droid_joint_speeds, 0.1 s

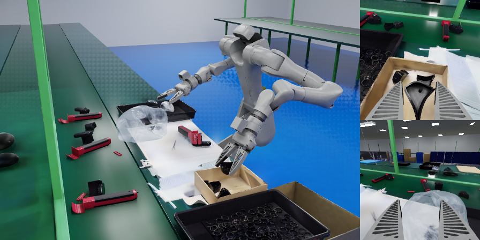R joints -152 -27 36 -155 38 -5 8, 355 -246 187, 90 31 -31, 33 -94 0, 96. L joints 131 37 -65 -141 -93 60 28, 343 491 106, 64 13 -75, 21 -98 1, 78. Camera 982 1678 803, -33 -88 -34, -94 35 0

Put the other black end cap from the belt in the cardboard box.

[0.00, 0.00, 0.00, 0.00, 0.00, 0.00, 0.00, 0.18, 0.09, -0.09, 0.03, 0.21, 0.49, -0.03, -0.52, 0.63]
